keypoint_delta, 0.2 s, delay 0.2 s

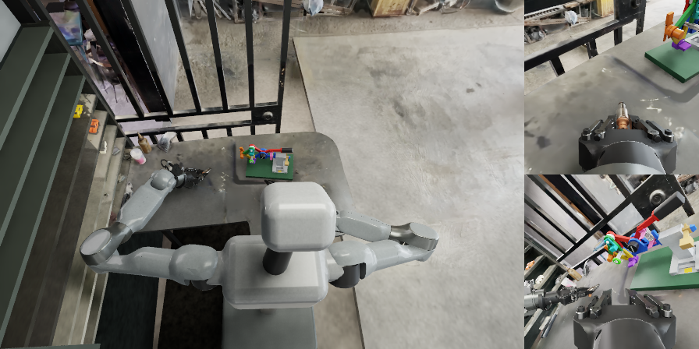R 25 1144 607, -68 34 65, 66 67 35, 26. L -286 1238 707, 44 69 58, 79 2 -61, 24. Camera 1283, 0 87 49, 100 0 0

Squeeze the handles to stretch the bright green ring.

R500500500497497498503503501 L500476500483499515520500486
